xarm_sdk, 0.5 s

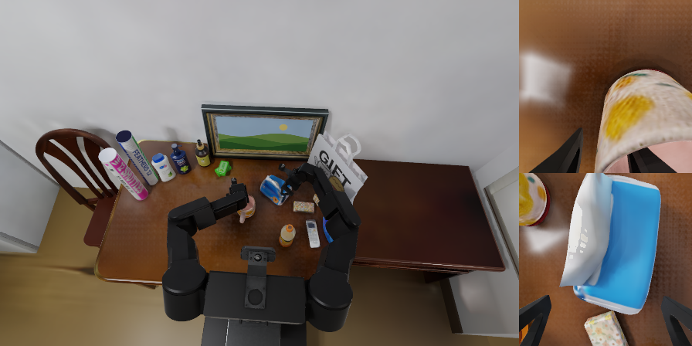R 557 -122 112, -1 40 -92, 87 -44 -20, 99. L 454 123 73, -1 7 -100, 29 -95 -7, 37. Camera -87 -4 1350, 50 2 -87, 6 -100 1
right.set_servo_cartesian([556.6, -122.3, 112.5, -167.5, -19.8, 58.8])
right.set_gripper_position(845)
left.set_servo_cartesian([454.2, 122.7, 73.4, -176.0, -0.5, 16.8])
left.set_gripper_position(317)

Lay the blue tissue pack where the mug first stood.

right.set_servo_cartesian([557.4, -110.3, 80.5, -167.2, -19.3, 59.8])
left.set_servo_cartesian([453.8, 113.7, 124.6, -176.9, -0.4, 14.4])
left.set_gripper_position(321)
